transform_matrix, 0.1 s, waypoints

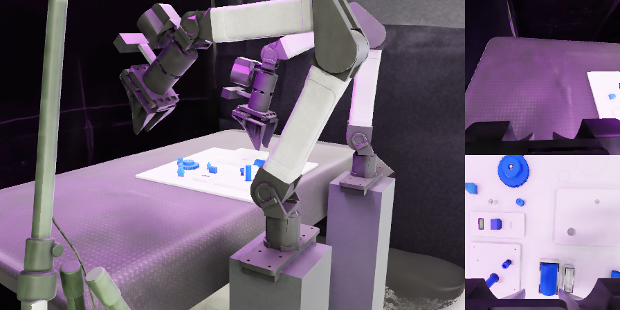R 257 -150 87, 25 7 -97, 4 -100 -6, 49. L 311 266 199, 75 -1 -67, 0 -100 1, 28. Camera -328 951 382, 51 -82 -25, -85 -53 0
right matrix: 0.967 0.036 0.252 0.257 0.019 -0.997 0.069 -0.150 0.254 -0.061 -0.965 0.087; gripper: 0.049
left matrix: 0.666 -0.002 0.746 0.311 0.008 -1.000 -0.010 0.266 0.746 0.013 -0.666 0.199; gripper: 0.028

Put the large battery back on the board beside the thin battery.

right matrix: 0.983 -0.011 0.181 0.252 -0.014 -1.000 0.019 -0.158 0.181 -0.022 -0.983 0.058; gripper: 0.051
left matrix: 0.664 -0.003 0.748 0.311 0.003 -1.000 -0.006 0.266 0.748 0.006 -0.664 0.199
